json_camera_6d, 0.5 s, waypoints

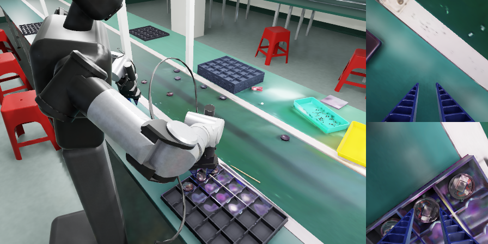R 72 211 993, -1 66 75, 100 -6 7, 41. L -272 -103 1382, 9 49 87, 97 14 -18, 30. Camera 788, 0 -80 -60
{"right": {"position": [0.072, 0.211, 0.993], "rotation": [-0.097, -0.751, 0.653, 0.995, -0.065, 0.073], "gripper": 0.041}, "left": {"position": [-0.272, -0.103, 1.382], "rotation": [0.208, -0.859, 0.468, 0.974, 0.139, -0.177], "gripper": 0.030}}

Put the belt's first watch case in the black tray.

{"right": {"position": [0.071, 0.214, 0.995], "rotation": [-0.109, -0.748, 0.655, 0.994, -0.069, 0.086], "gripper": 0.056}, "left": {"position": [-0.272, -0.103, 1.382], "rotation": [0.208, -0.859, 0.467, 0.974, 0.139, -0.178], "gripper": 0.029}}
